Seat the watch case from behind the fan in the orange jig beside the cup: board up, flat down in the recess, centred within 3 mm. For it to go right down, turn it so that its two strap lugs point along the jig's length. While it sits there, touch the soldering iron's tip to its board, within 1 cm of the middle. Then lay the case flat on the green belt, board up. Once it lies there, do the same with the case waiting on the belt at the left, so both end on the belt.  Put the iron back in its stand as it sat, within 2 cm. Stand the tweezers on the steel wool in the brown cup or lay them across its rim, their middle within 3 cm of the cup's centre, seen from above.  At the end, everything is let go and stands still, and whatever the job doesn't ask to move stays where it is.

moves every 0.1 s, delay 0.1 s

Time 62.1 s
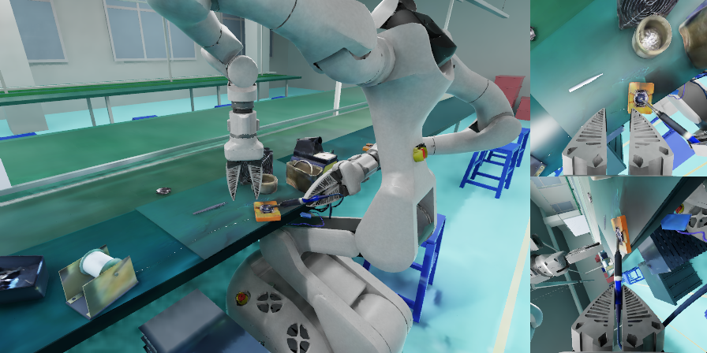C524 R529595421420525446541589481015e676553454 L485598432500600500599500515056e473466369

hold
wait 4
R499494499
R499488498
R499484498
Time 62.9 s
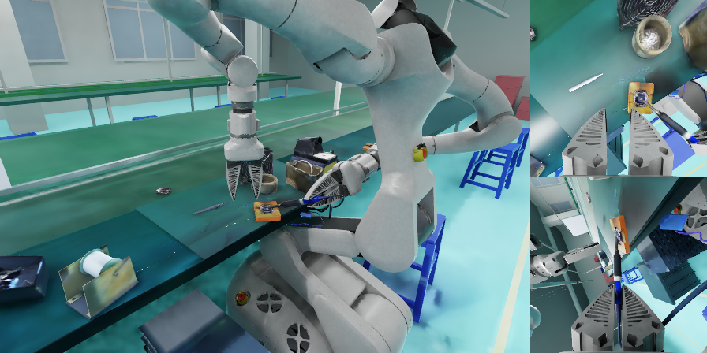C524 R530595421420526446542589481015e676552454 L485598432500600500599500515056e473466370

R498481499
R501483504500500502490 L505503503
R504485508 L509505505
R507486507500499503490 L513506506
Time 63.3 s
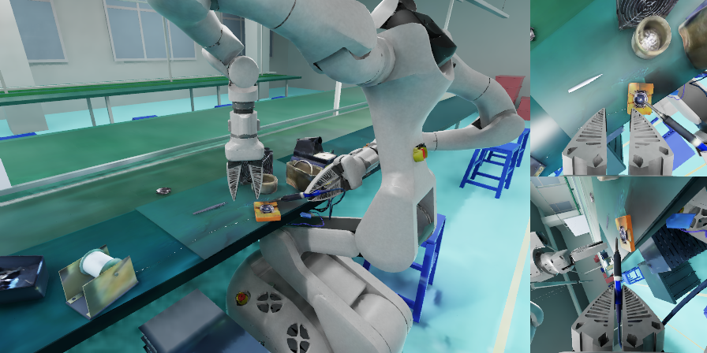C524 R530590422420527446542589482015e678551454 L486599433500600500599500515056e472465371

R507486504500499504490 L512506504499501500500
R507487504500499504490 L512506504
R507487505500499503490 L513507504
R508486506501500503490 L513507505e496500514
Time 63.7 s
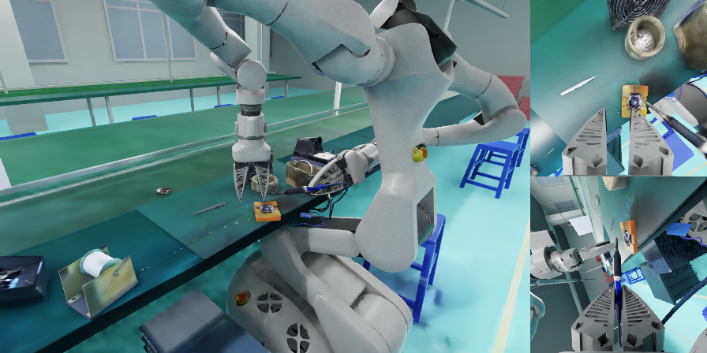C524 R533587426419525446539591483015e680548457 L491601436500600500599500514056e471464376

R507487504500500503490 L512506504
R508489504500499503490e507490507 L513506504
R508489506501499504490 L513506505500501500500
R510489506501500504490 L513507504
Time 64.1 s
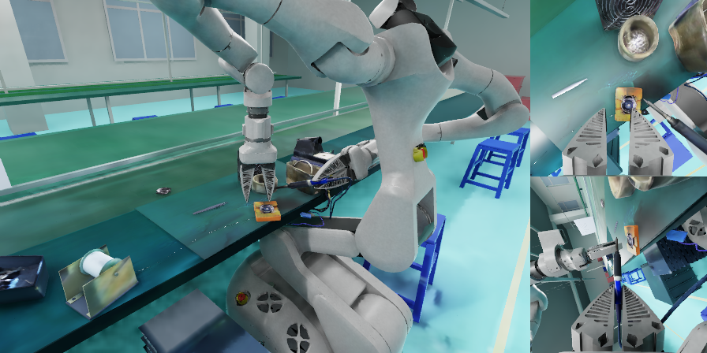C524 R536585429418523447536592485015e683544458 L495603438500600500599500514056e470463382

R508491503501500503490 L511506503
R508491503501499503490 L510507503500501500505e501493519
R508490507501500504490 L511509503500501500505e501493522
R505492503 L507507502
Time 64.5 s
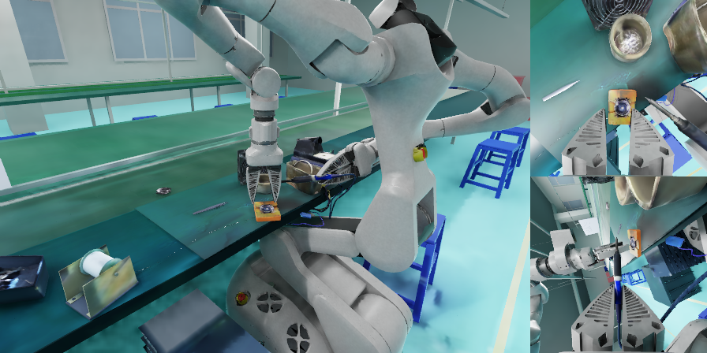C524 R539582433417521448532594487015e685540459 L500605439500600500599500513058e469462388

R506493503500500502490e504492503 L504506501
R507492506501500503490e505490504 L502507501
R510491506501500503490 L502508501
R510490505501500503490 L502508500e500500509
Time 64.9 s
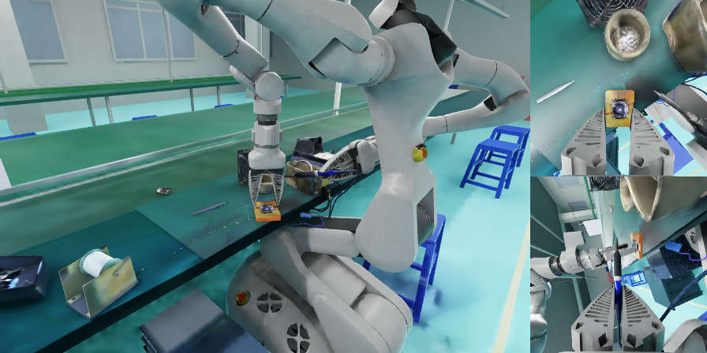C524 R542581436416520449530595488015e686537460 L501608440500600500599500512059e469462392

R506492502 L501505500e501497508
R506491502500500503490 L500504500
R507490505500500503490 L499504501
R506493503 L500504501
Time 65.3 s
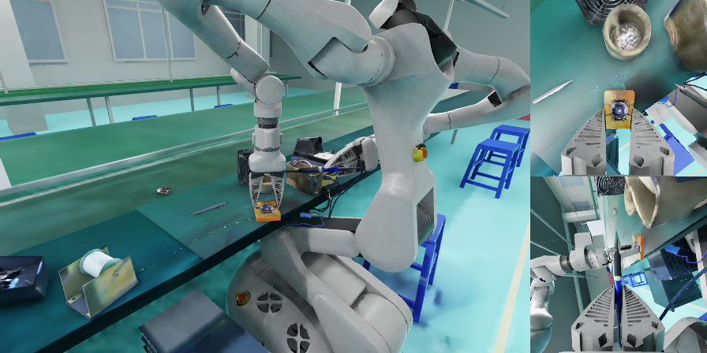C524 R545579439416519449527596490015e688533459 L501610440499600500599501512059e469462394

R505493502500500502490 L501504500
R505491504 L500504501
R506492504501501503490 L500504501
R503493501 L500503501
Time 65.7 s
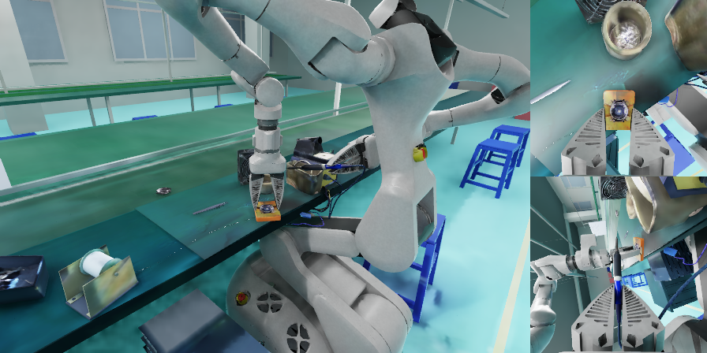C524 R548578441415518450526596491015e688531458 L501611439500600500599500512059e468463395

R501494500 L500503501
R501494500 L500503501
R500494499 L500503501
R499494498 L499503501
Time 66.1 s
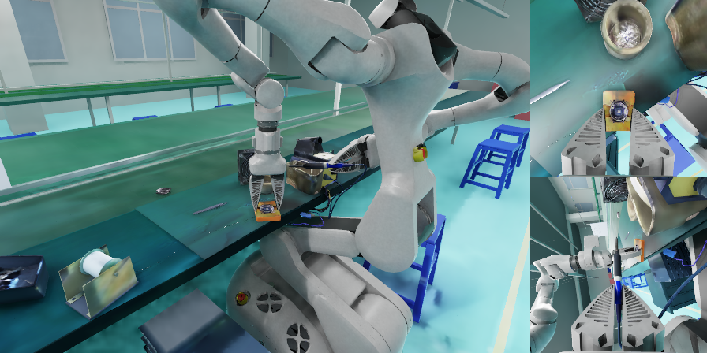C524 R549577442415518451525597492015e688530457 L502612439500600500599500512059e468463395

R499494498 L499502501
R499494498 L499502501
R499494498 L499501501500500500495
R499496498 L499501501500500500495e502497504
